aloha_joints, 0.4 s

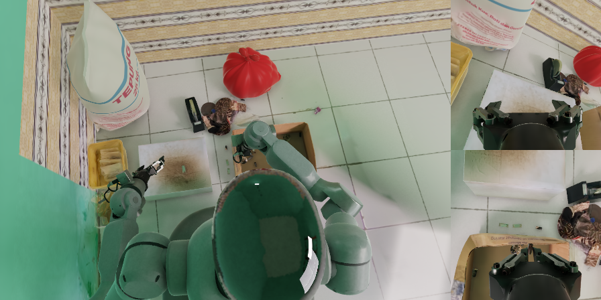R joints -32 71 -20 84 -50 -32 -75, 453 -28 158, 15 17 -98, 97 17 17, 9. L joints 91 -63 -40 -108 -63 34 -12, 390 326 205, 68 -14 -72, 27 -87 42, 97. Camera 12 58 1509, 31 -2 -95, -2 -100 2
[1.588, -1.103, -0.698, -1.886, -1.103, 0.590, -0.210, 1.00, -0.552, 1.242, -0.344, 1.461, -0.876, -0.557, -1.305, 0.10]

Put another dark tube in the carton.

[1.588, -1.103, -0.698, -1.886, -1.103, 0.590, -0.210, 1.00, -0.601, 1.133, -0.290, 1.483, -0.829, -0.479, -1.272, 0.00]
